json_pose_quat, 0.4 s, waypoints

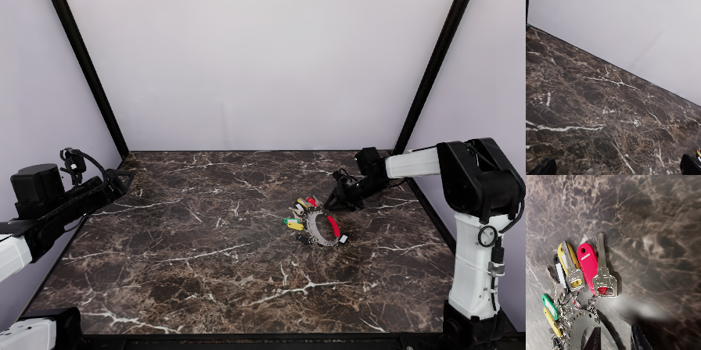R 408 -220 20, 14 63 -76, 13 -78 -62, 24. L 324 372 203, 91 -23 -34, -1 -84 54, 91. Camera -171 2 656, 76 0 -65, -1 -100 0
{"right": {"position": [0.408, -0.220, 0.020], "rotation": [0.332, -0.939, -0.038, -0.087], "gripper": 0.024}, "left": {"position": [0.324, 0.372, 0.203], "rotation": [0.238, 0.805, 0.148, 0.522], "gripper": 0.091}}

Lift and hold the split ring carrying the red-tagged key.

{"right": {"position": [0.405, -0.211, 0.028], "rotation": [0.359, -0.929, -0.047, -0.081], "gripper": 0.023}}
